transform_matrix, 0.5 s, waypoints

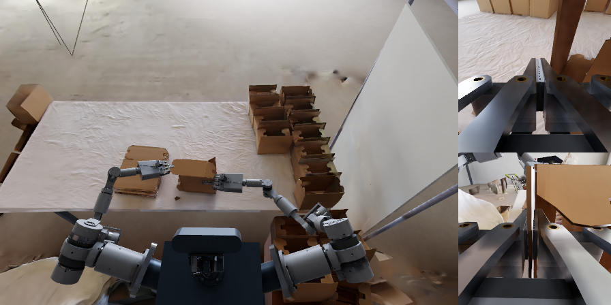R 447 83 145, 8 99 -10, 100 -8 0, 2. L 556 257 118, 40 -82 -41, -90 -44 0, 0. Camera -155 -49 1306, 56 1 -83, 1 -100 0
right matrix: 0.010 0.997 0.077 0.447 0.102 -0.078 0.992 0.083 0.995 -0.002 -0.102 0.145; gripper: 0.002
left matrix: 0.179 -0.898 0.403 0.556 -0.373 -0.441 -0.816 0.257 0.910 -0.004 -0.414 0.118; gripper: 0.000

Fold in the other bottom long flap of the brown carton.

right matrix: 0.012 0.997 0.071 0.447 0.105 -0.072 0.992 0.083 0.994 -0.004 -0.106 0.145; gripper: 0.000
left matrix: 0.184 -0.897 0.401 0.535 -0.372 -0.441 -0.817 0.246 0.910 0.001 -0.415 0.112
